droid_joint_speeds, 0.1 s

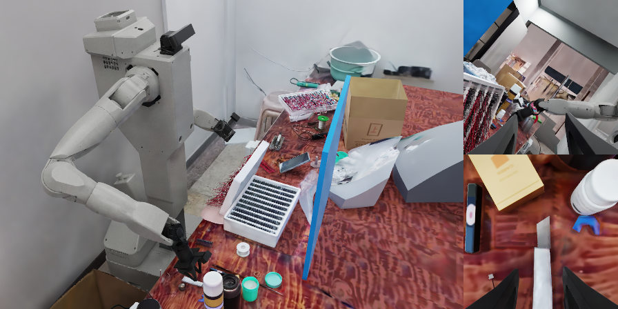R joints 34 -71 0 103 -81 -32 -17, 407 -531 52, 43 -3 -90, -4 -100 1, 40. L joints -40 20 3 -123 58 16 62, 283 127 286, 40 -82 41, -79 -8 61, 42. Camera 882 -1456 1317, -28 78 -56, 94 34 0

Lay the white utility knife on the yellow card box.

[-0.33, 0.13, 0.28, -0.18, 0.14, -0.04, 0.06, 0.56, 0.00, 0.00, 0.00, 0.00, 0.00, 0.00, 0.00, 0.51]
